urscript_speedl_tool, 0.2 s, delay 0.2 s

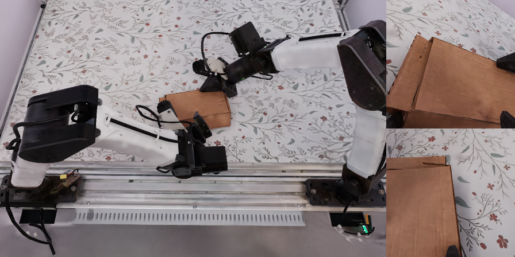R 43 686 472, -77 64 -7, -11 -3 99, 0. L -17 695 365, -3 47 88, 87 -42 25, 93. Camera 750, 2 90 45, 100 -2 0

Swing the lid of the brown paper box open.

speedl(in_tool([0.000, 0.000, 0.000, 0.00, 0.00, 0.00]), a=5) # right
rq_move(255) # right
speedl(in_tool([-0.002, 0.006, -0.006, 0.05, -0.11, -0.03]), a=5) # left
rq_move(6) # left
